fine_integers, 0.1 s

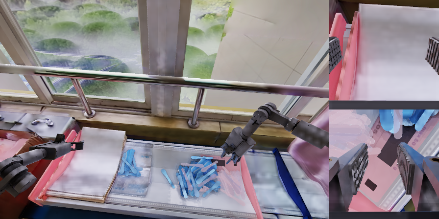R 480 -317 77, 1 10 -100, 86 50 6, 31. L 481 439 161, 72 0 -69, 0 -100 -1, 81. Base. Camera 58 4 808, 72 1 -69, 4 -100 3
48010,-31743,7704,-15421,-26848,-1376,3114,48119,43886,16060,-28846,95,-12283,8060,0,0,0

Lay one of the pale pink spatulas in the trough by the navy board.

48373,-30879,7635,-15139,-26984,-1492,3220,48096,43911,16080,-28844,83,-12287,8060,-15,-3,3
